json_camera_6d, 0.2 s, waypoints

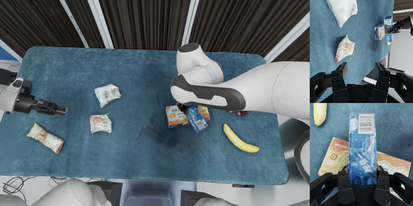R 166 30 831, 17 66 74, -89 43 -18, 43. L -389 37 743, 84 27 47, 53 -27 -80, 53. Camera 868, -1 -37 -93
{"right": {"position": [0.166, 0.030, 0.831], "rotation": [0.432, 0.622, -0.653, -0.886, 0.426, -0.181], "gripper": 0.043}, "left": {"position": [-0.389, 0.037, 0.743], "rotation": [0.091, -0.925, 0.368, 0.531, -0.267, -0.804], "gripper": 0.053}}

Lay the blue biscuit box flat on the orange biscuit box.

{"right": {"position": [0.160, 0.032, 0.827], "rotation": [0.429, 0.608, -0.668, -0.882, 0.440, -0.167], "gripper": 0.043}, "left": {"position": [-0.389, 0.036, 0.743], "rotation": [0.089, -0.926, 0.367, 0.533, -0.267, -0.803], "gripper": 0.053}}
